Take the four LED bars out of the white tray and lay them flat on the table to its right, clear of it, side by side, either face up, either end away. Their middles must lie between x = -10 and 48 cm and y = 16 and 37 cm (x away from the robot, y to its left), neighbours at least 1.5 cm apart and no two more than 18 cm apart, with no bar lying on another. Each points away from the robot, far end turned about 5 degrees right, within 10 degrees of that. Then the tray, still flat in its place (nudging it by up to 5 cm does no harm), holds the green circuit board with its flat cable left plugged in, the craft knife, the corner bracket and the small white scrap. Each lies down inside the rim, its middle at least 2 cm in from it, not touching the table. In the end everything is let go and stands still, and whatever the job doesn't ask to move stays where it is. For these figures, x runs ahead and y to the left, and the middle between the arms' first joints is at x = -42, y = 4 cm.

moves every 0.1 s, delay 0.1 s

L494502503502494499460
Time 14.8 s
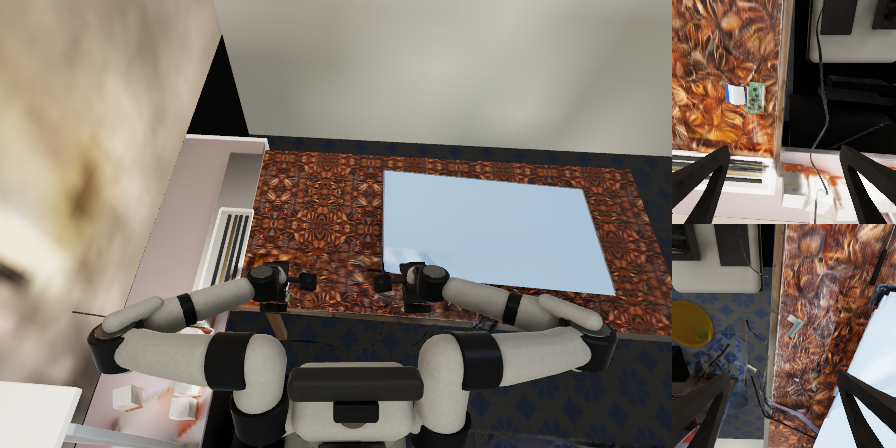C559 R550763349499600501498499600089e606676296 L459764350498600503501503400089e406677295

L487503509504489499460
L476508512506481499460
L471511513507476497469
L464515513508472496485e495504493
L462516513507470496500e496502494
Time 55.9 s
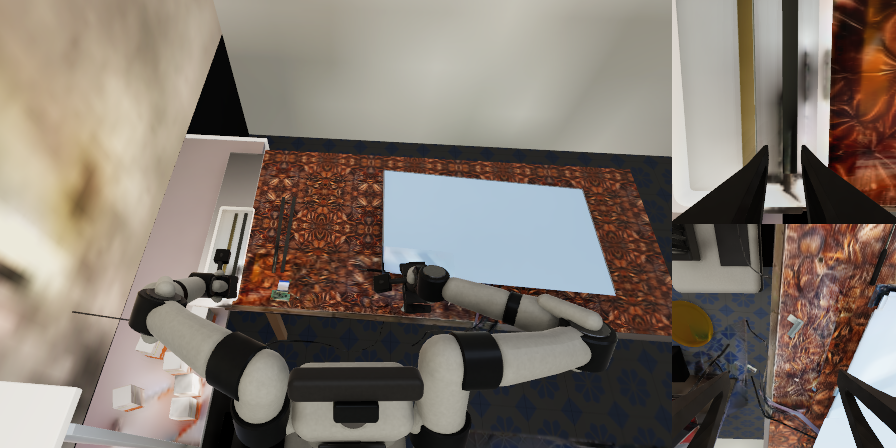C559 R550763349499600501498499600089e606676296 L414799371502593536600501494026e418680310

L503502503501501499473
L503502502501501499473
L502501502500500499487
L502501502500500499490
L502501502500501499490
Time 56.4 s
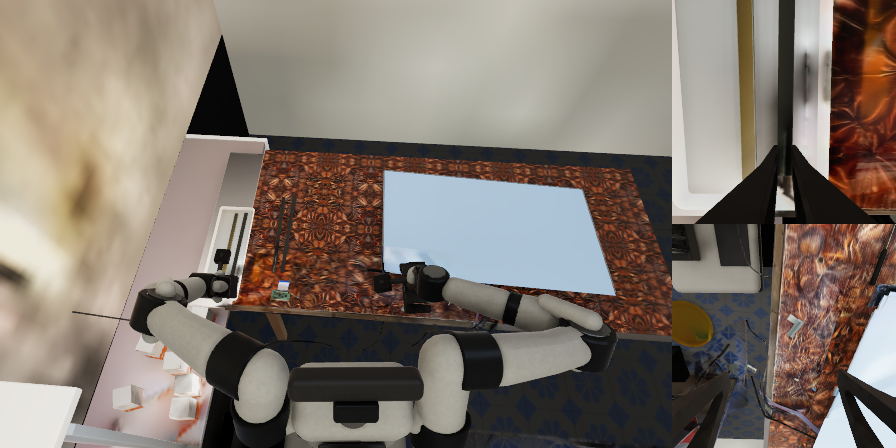C559 R550763349499600501498499600089e606676296 L414799372502593537600501494011e418680310

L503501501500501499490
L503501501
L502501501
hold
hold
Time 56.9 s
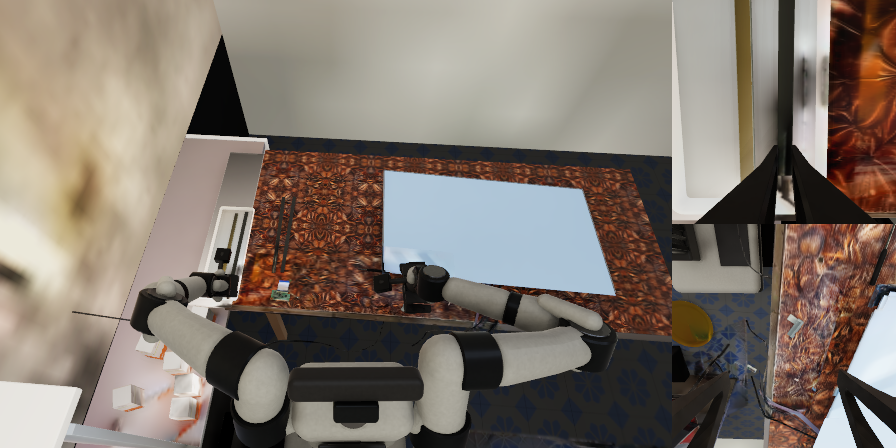C559 R550763349499600501498499600089e606676296 L415799373503593537600500494011e418680311

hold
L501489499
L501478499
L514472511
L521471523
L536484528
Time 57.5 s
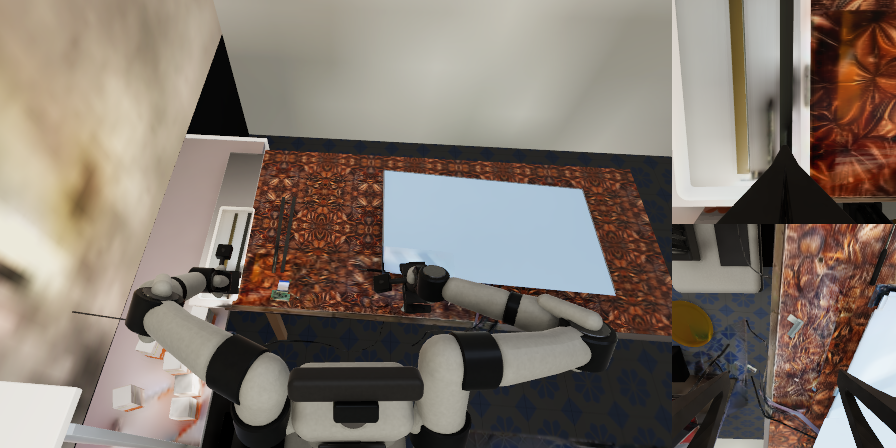C559 R550763349499600501498499600089e606676296 L418793374503593536600499493000e418677310

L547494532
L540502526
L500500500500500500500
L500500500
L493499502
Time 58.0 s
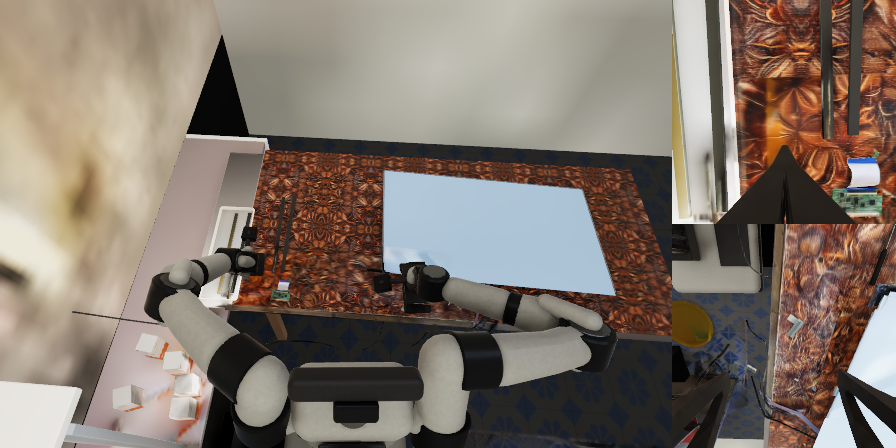C559 R550763349499600501498499600089e606676296 L434790384506593537600497492000e424678317

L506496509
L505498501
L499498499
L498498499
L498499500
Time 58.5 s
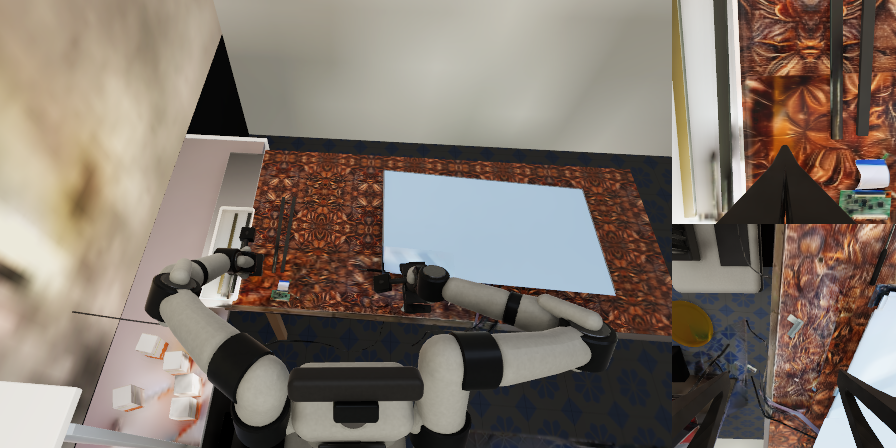C559 R550763349499600501498499600089e606676296 L434790386505593537600498492000e424678317

hold
hold
L491502501500500500523
L483505502500501501523
L476508504500501501518
L475510503
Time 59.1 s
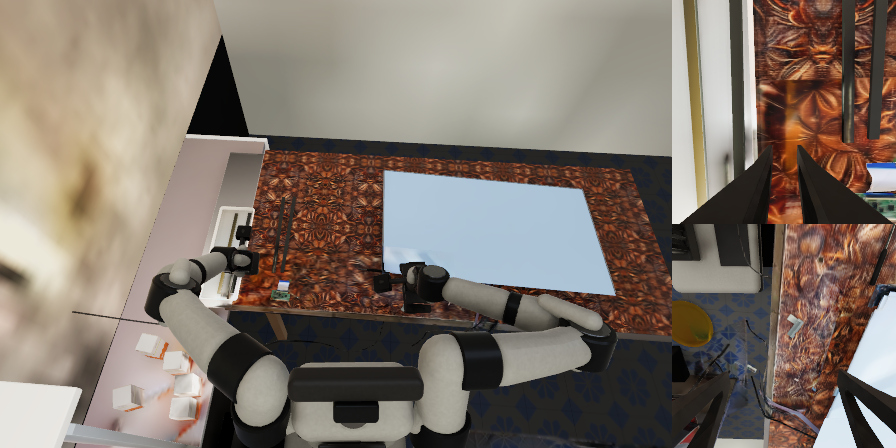C559 R550763349499600501498499600089e606676296 L429790387504592538600499492021e424678317

L481511501
L486509502
L490507502500502500500
L492506501
L499505500
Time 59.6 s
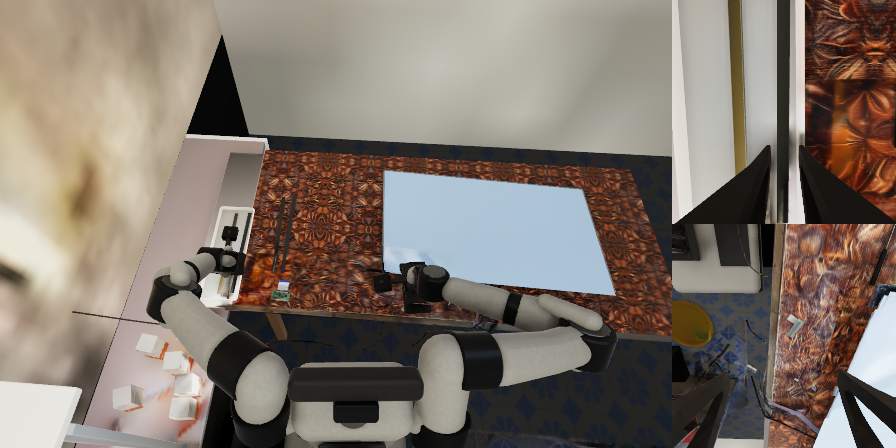C559 R550763349499600501498499600089e606676296 L419793388502592538600501492022e423681317

L502503500
L503502501
L503502501
L503502501
L503502500
L502502500
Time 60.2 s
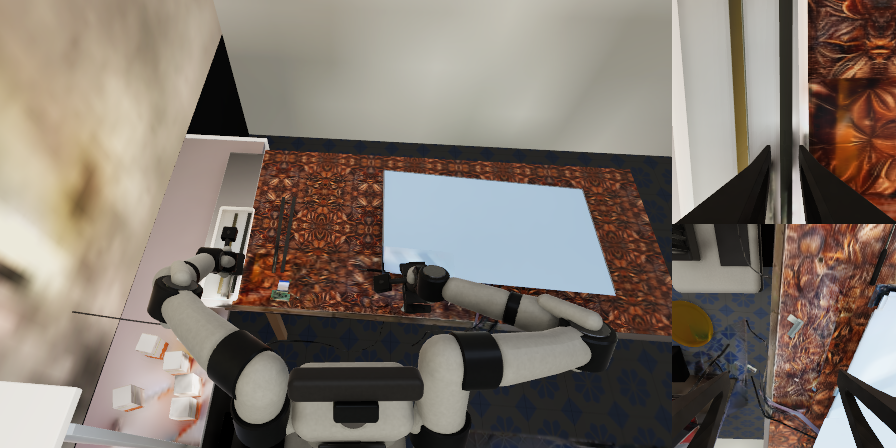C559 R550763349499600501498499600089e606676296 L419794388503592538600501492022e424682317

hold
hold
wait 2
L499505500
L497510500
L498511499
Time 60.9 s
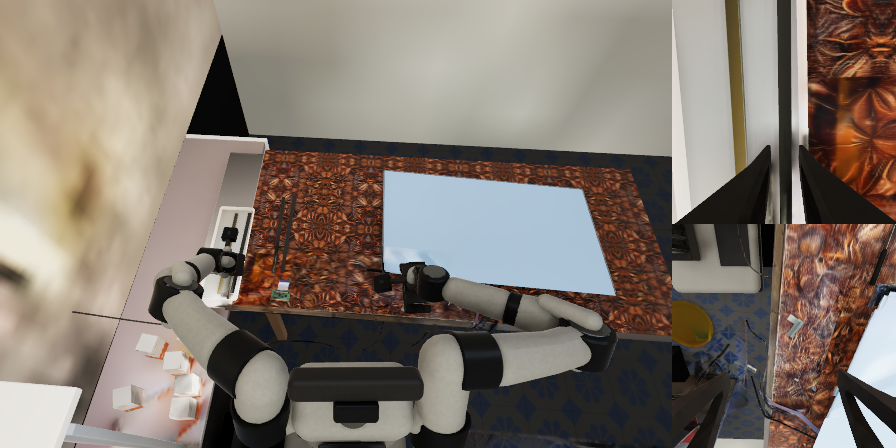C559 R550763349499600501498499600089e606676296 L418795388503593538600500491022e424683317

L500510500
L501506502
L501504501
L501502501
L500502501
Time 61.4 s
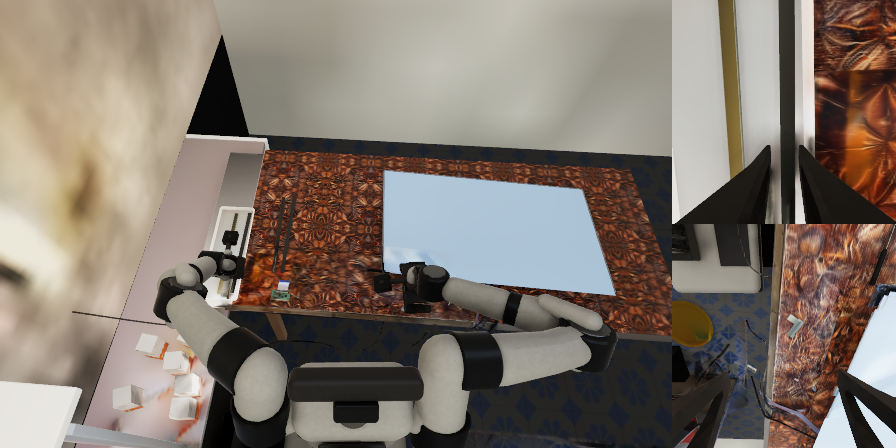C559 R550763349499600501498499600089e606676296 L418799387503593537600500491022e425685318

L501502502
L500503501
L500502501
L501503500
L501503500500500499477
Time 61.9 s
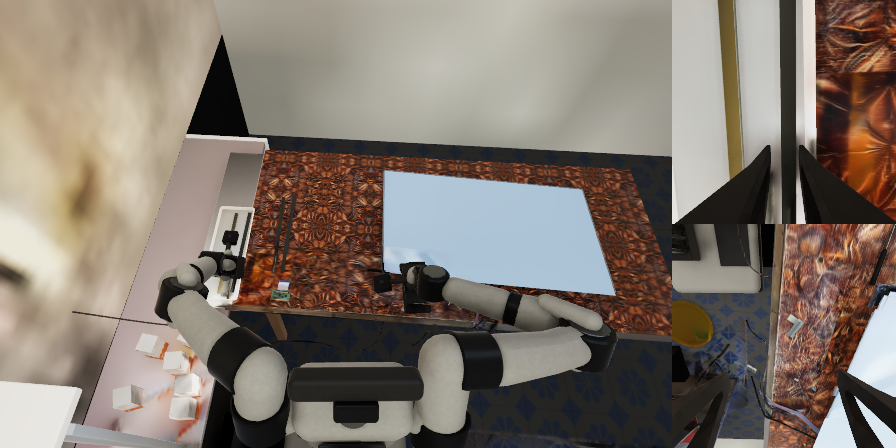C559 R550763349499600501498499600089e606676296 L418799388503593537600500491022e425686319

L501503499500500499477
L500503497499500500489
L500502498499500500489
L500502498500501500489
L500502499
L500502498
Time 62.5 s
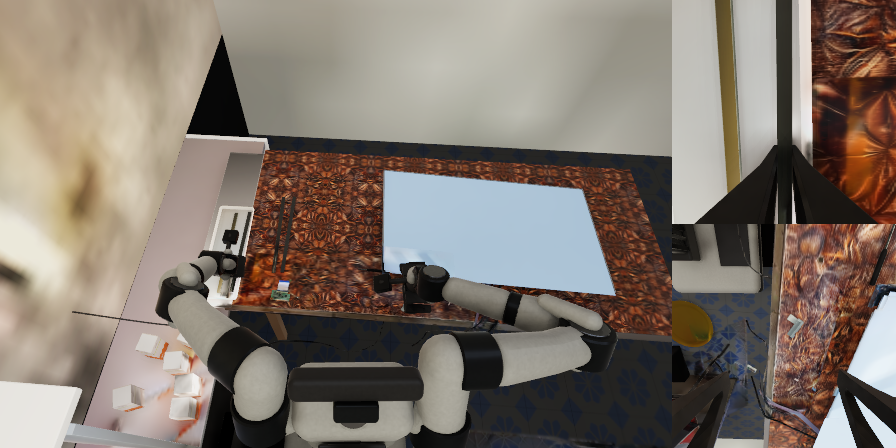C559 R550763349499600501498499600089e606676296 L418799389504592538600499491011e425686319

L500502498
L500502498
L500502498
L500502498
L500502498
L500502498
L500501498
L500502498
L499502498
L499501498
L500502498
L499498498
L500494498
L501485498
L500476502
L503469508
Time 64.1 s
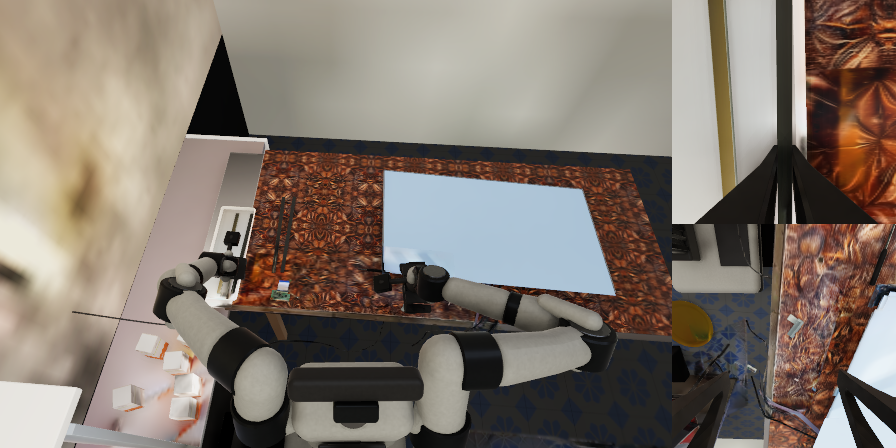C559 R550763349499600501498499600089e606676296 L420799387506593537599498489011e425685318

L507463515
L521475523501498501490
L531489528
L539497531
L541502526500499500490
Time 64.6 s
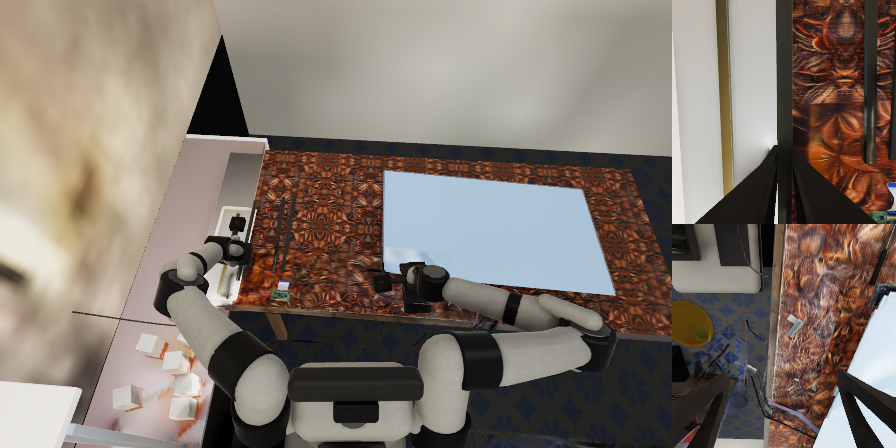C559 R550763349499600501498499600089e606676296 L428789395504593538600500491011e427681320

L531504522
L525504519
L515508512
L508512507
L502512504
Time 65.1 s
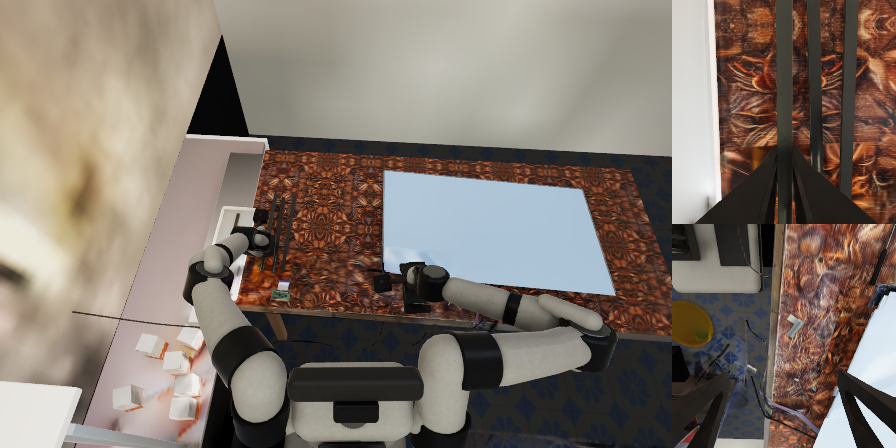C559 R550763349499600501498499600089e606676296 L441794403504593537600499492011e436688327

L500509504
L500504505
L502502505
L501500505
L501501505
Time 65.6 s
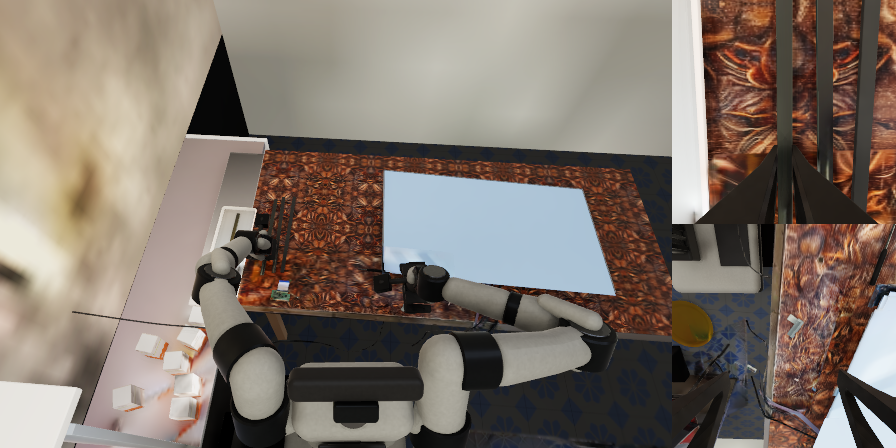C559 R550763349499600501498499600089e606676296 L441799403503593536600500492011e439692328

L501500504501499499514
L501498503501499499514
L501498502501500499512e504497501
L503498502e505497502
L505497503
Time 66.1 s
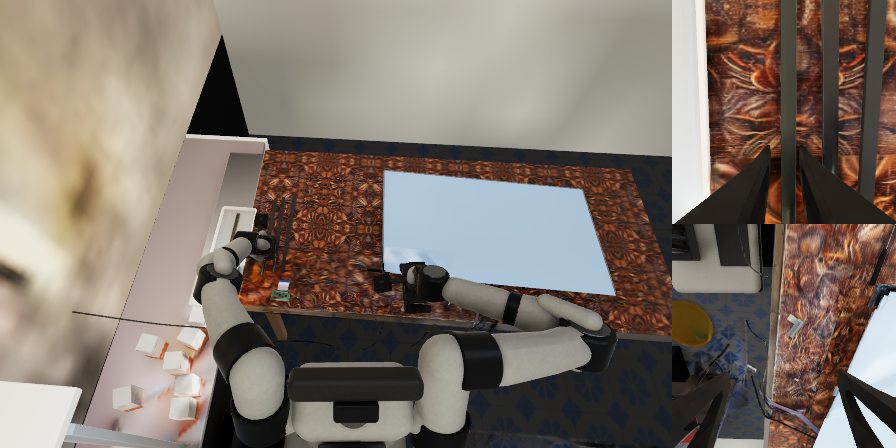C559 R550763349499600501498499600089e606676296 L440800403503593537600500493023e439692328

L504497503
L502497502
L500497502
L500497502
hold
hold
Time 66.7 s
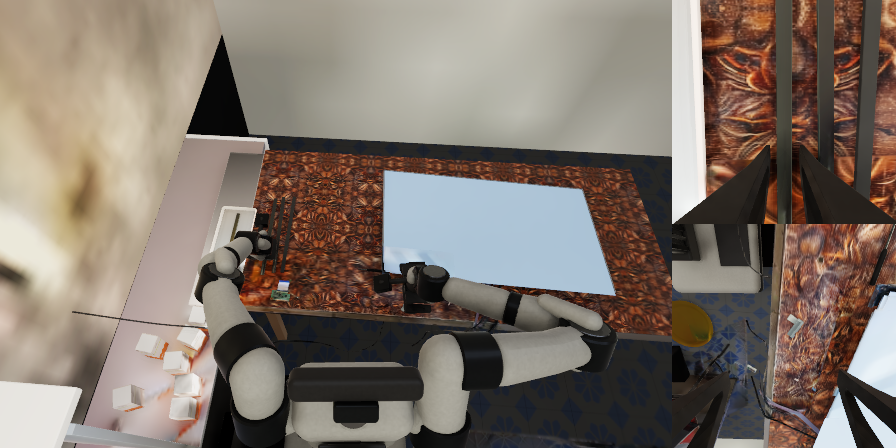C559 R550763349499600501498499600089e606676296 L441800404503593538600500493023e440692328

L499488500
L498477499
L480471495
L456473487500498503500
L439485478500497503500
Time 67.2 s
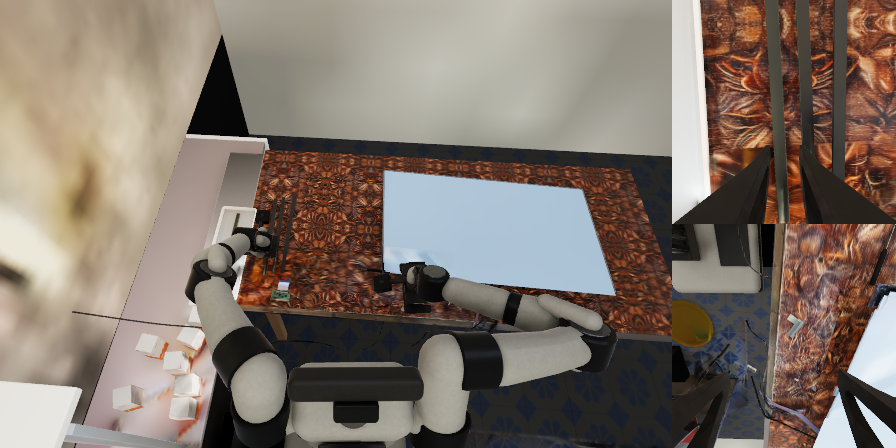C559 R550763349499600501498499600089e606676296 L440793402506592538600498491023e436686326

L438493475
L444498476
L449499478
L462502484
L472506488
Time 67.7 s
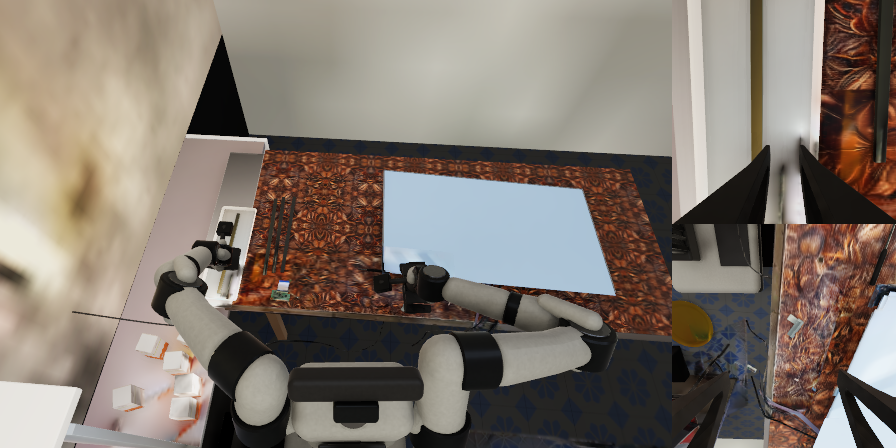C559 R550763349499600501498499600089e606676296 L414791390503593537600499493023e426681318

L484509495
L492513497
L495509498
L499503500
L498499502
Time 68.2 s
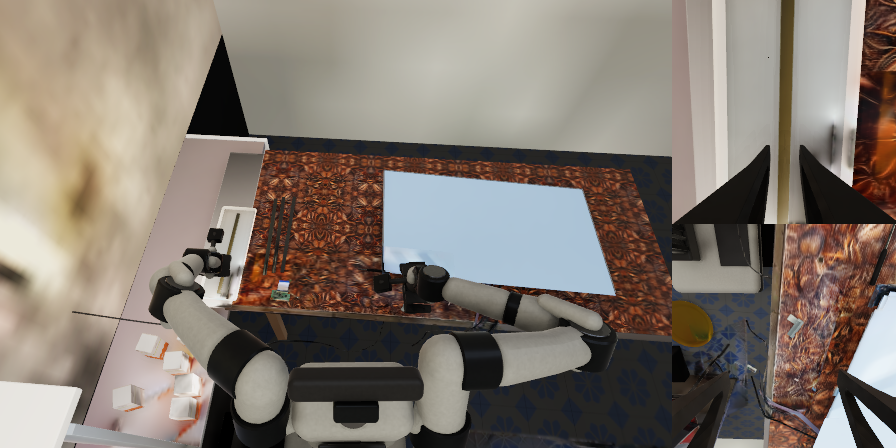C559 R550763349499600501498499600089e606676296 L409795387503593537600499494023e424683317

L498499502
L498499502
L497498502
L498499501
L498499501
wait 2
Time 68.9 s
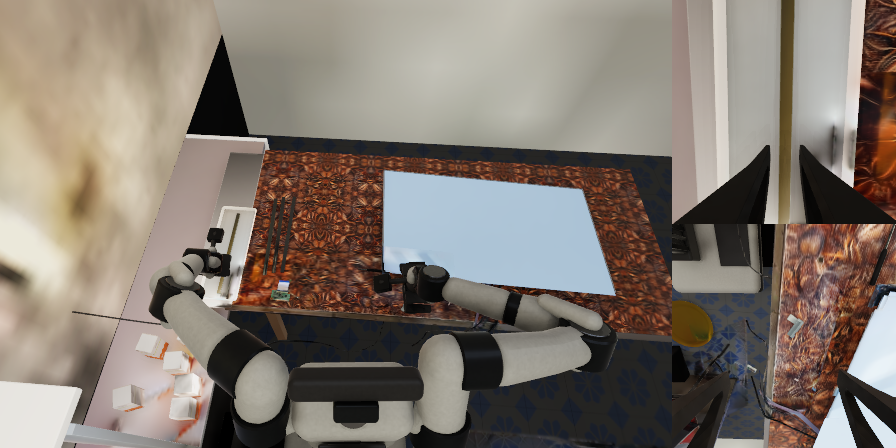C559 R550763349499600501498499600089e606676296 L408794387503593537600500493023e424683317

hold
hold
L501506500499501500500
L502511500499502500500
L503514498
L504514497
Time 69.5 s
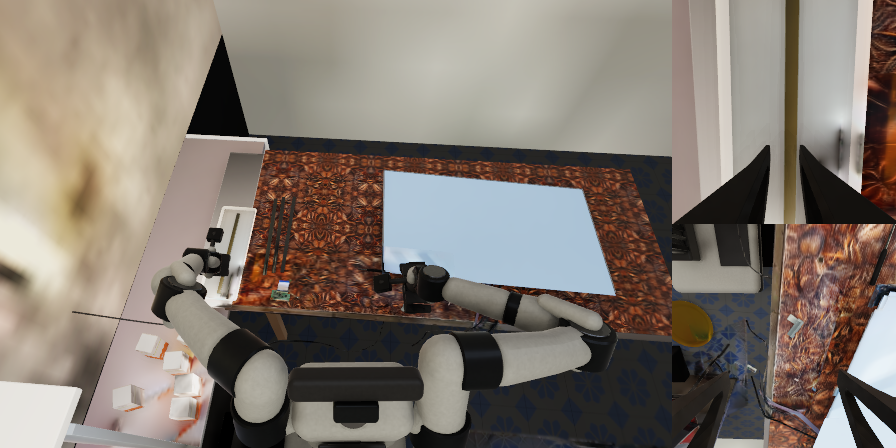C559 R550763349499600501498499600089e606676296 L408796388503593537600500492023e425684318

L502509499
L501506500
L502505500
L502504500
L502503499500500500476
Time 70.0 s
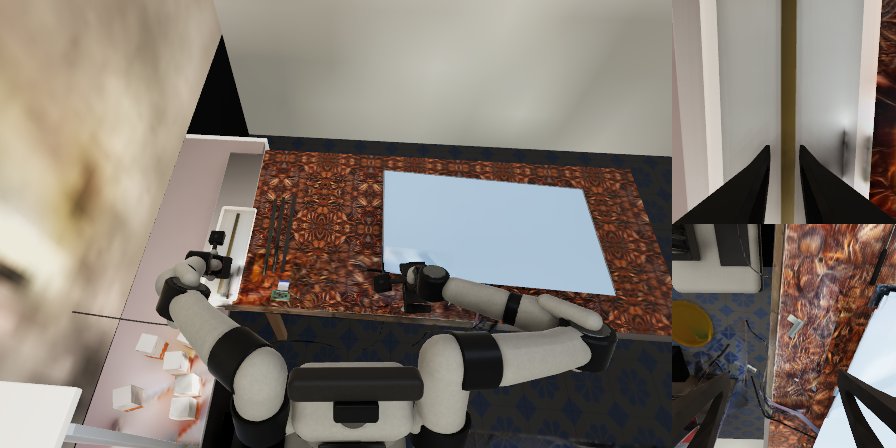C559 R550763349499600501498499600089e606676296 L408799388503593537600500492023e425687319

L502503499500500500476
L501503498500500500489
L501503498500500500489
L501503498499500500490
L501502498
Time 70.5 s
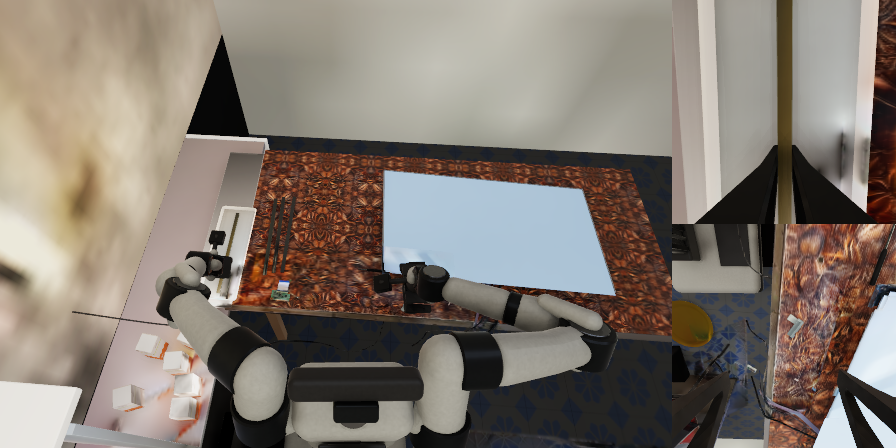C559 R550763349499600501498499600089e606676296 L408799388503593538600500492011e425687319

L502502498
L502502499
L501502499
L502502499
L502502499
L501502498
L501501498
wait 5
L501497499
L501493500
L499484500
L495475502
L497468508
L500461516503498502490
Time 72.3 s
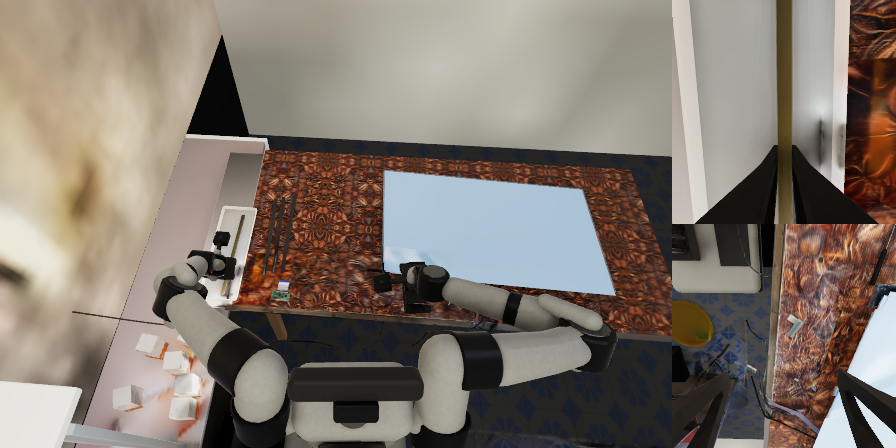C559 R550763349499600501498499600089e606676296 L412797386506594535599498490011e425684318

L516473524503499502490
L526488529502498502490
L534497531
L537500529
L526501524
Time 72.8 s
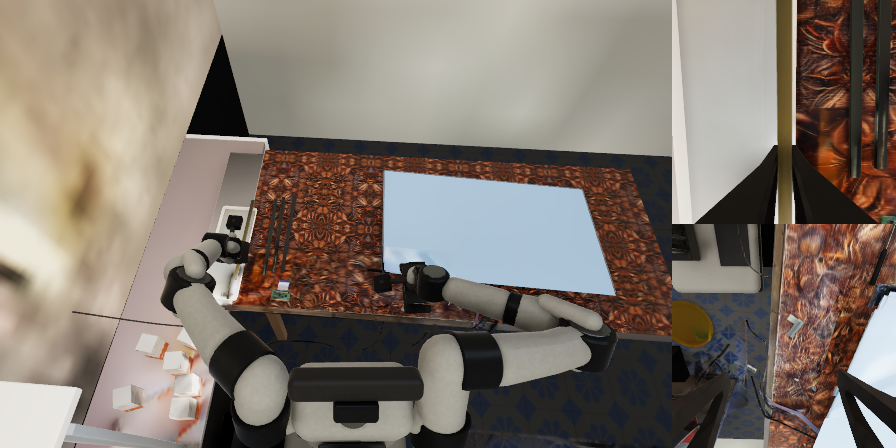C559 R550763349499600501498499600089e606676296 L424790396504593536600499491011e430682322

L520501522
L510506515
L504510511
L497510506
L495507505
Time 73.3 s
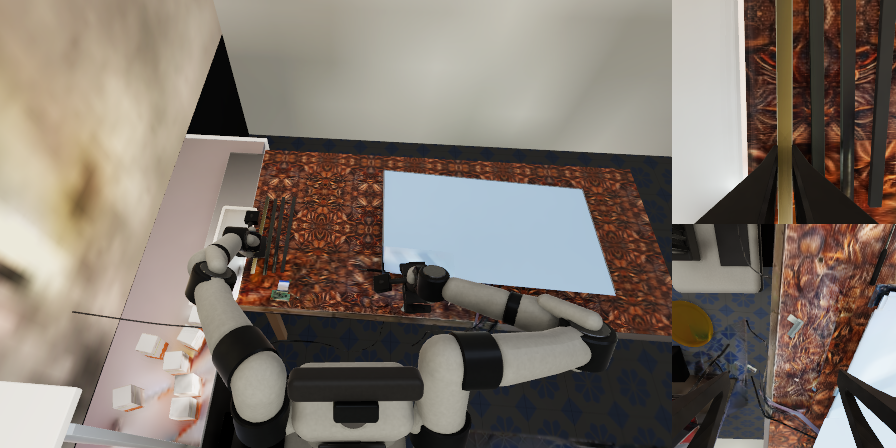C559 R550763349499600501498499600089e606676296 L434796402504593535600499492011e437688327

L494503507
L494501508
L495499508503499500490
L495500506
L495498506502499500514
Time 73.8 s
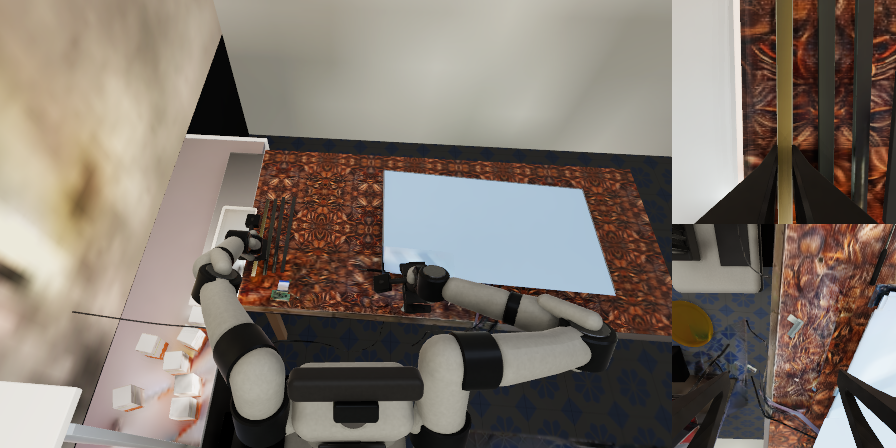C559 R550763349499600501498499600089e606676296 L434800402503593535600499492011e439692328

L495497505502499501514
L495497504501500501512
L494496504
L493496504
L493496505
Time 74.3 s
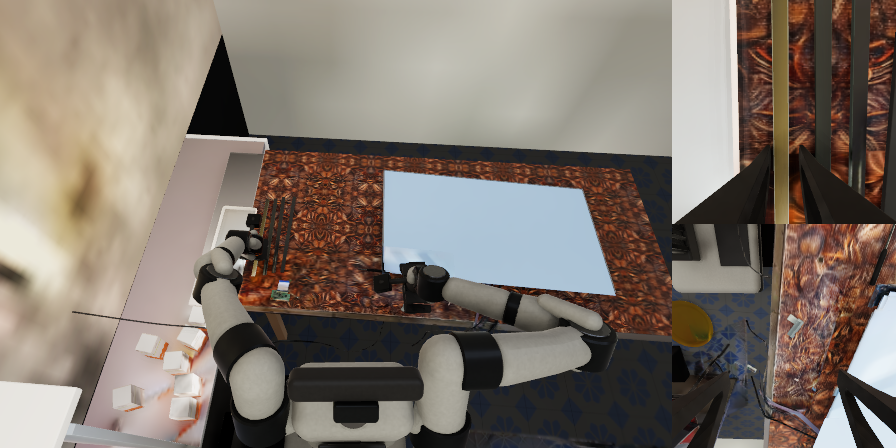C559 R550763349499600501498499600089e606676296 L434800403504593536600499493023e439692328

L493496504
L498497503
L500497502
L500498502
hold
L500489501
L500479500
